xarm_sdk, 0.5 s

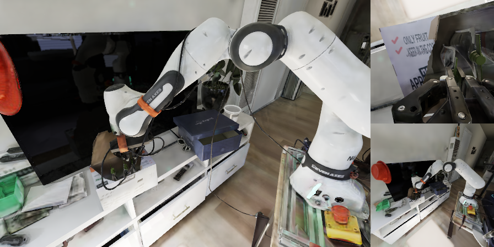R 674 224 120, -1 0 -100, 60 80 0, 11. Camera 198 597 682, 41 -74 -53, -86 -50 3
arm.set_servo_cartesian([673.9, 223.9, 119.7, -179.9, -0.4, 143.5])
arm.set_gripper_position(104)

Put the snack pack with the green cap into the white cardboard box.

arm.set_servo_cartesian([671.8, 224.0, 121.4, -179.8, -0.5, 143.6])
arm.set_gripper_position(352)
